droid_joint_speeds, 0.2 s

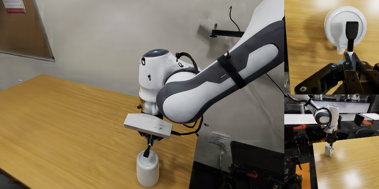R joints 22 11 -20 -127 4 137 87, 553 16 160, 1 1 -100, 100 1 1, 9. Camera 445 384 618, 30 -79 -54, -94 -35 -1

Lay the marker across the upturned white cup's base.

[0.07, 0.05, 0.07, -0.01, 0.01, 0.09, 0.14, 1.00]
